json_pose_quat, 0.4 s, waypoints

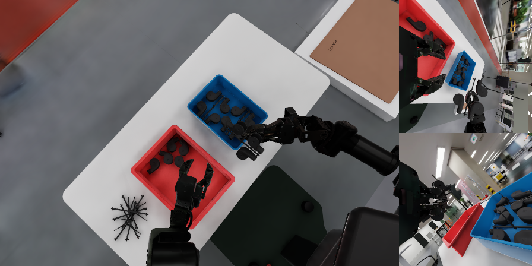R 422 -131 228, 68 73 -9, -55 43 -72, 3. L 478 45 210, 33 -73 -60, -89 -44 5, 50. Camera 401 112 1098, 16 -16 -97, -75 -66 -2
{"right": {"position": [0.422, -0.131, 0.228], "rotation": [0.675, -0.535, 0.509, 0.004], "gripper": 0.003}, "left": {"position": [0.478, 0.045, 0.210], "rotation": [0.255, 0.766, -0.462, 0.367], "gripper": 0.050}}

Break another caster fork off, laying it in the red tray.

{"right": {"position": [0.423, -0.131, 0.227], "rotation": [0.675, -0.533, 0.510, 0.005], "gripper": 0.000}, "left": {"position": [0.413, 0.014, 0.230], "rotation": [0.347, 0.605, -0.579, 0.423]}}
